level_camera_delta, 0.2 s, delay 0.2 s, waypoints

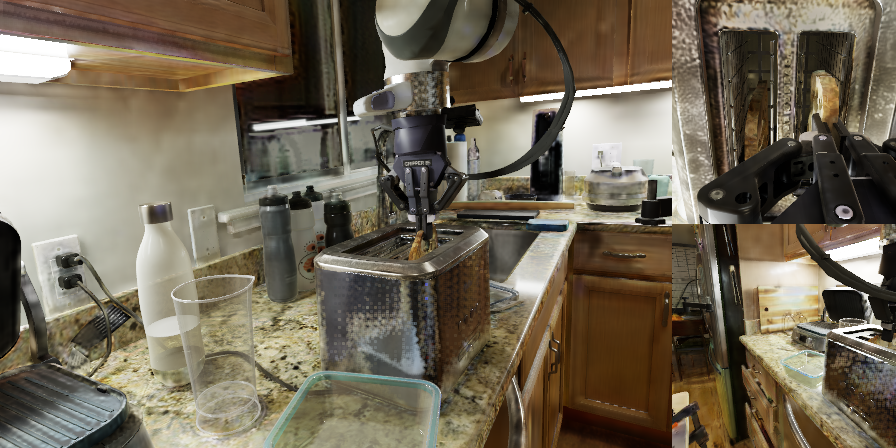R 120 138 615, 1 100 -2, 81 -2 -59, 7. Camera 348, -1 19 98, 100 7 0

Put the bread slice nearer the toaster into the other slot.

R498523503502498502501
